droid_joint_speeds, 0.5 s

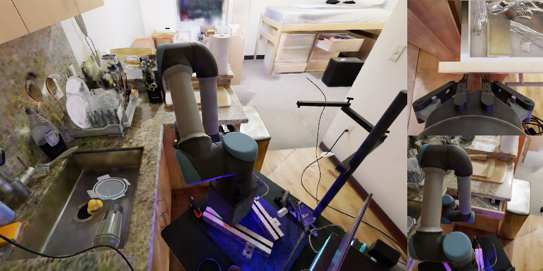R joints -206 -31 136 -217 -94 9, 454 -87 65, 30 -22 -93, -58 -81 0, 30. Camera -254 386 882, 57 -51 -64, -67 -75 0

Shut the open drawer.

[-0.01, 0.05, -0.11, -0.05, -0.01, -0.02, 0.65]
